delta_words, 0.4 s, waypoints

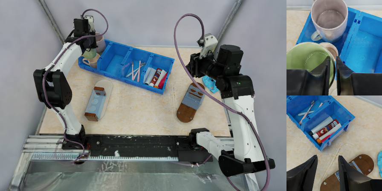R 218 520 449, -39 42 82, 90 -1 43, 36. L -283 640 715, -4 53 85, 100 4 2, 9. Camera 874, 2 87 49, 100 -2 0

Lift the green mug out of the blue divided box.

R right 0 tipaway 0 open 1 L right 116 up 13 near 117 tipaway 1 cw 3 tipright 3 close 9
